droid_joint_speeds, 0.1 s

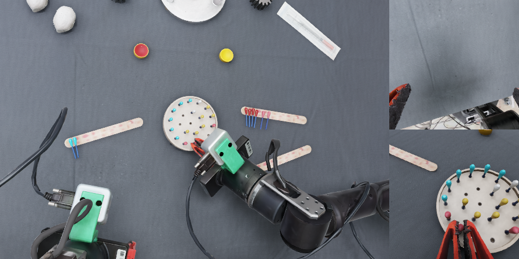R joints -7 153 -52 -91 -71 59, 336 15 40, 56 53 -64, 69 -72 1, 3. L joints -14 125 -19 38 86 -91, 198 193 122, 11 -23 -97, -23 -95 20, 99. Camera 300 191 719, 9 -24 -97, -3 -97 24

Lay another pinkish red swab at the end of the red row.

[0.05, 0.01, 0.06, 0.04, -0.08, 0.01, 1.00, 0.00, 0.00, 0.00, 0.00, 0.00, 0.00, 0.00]
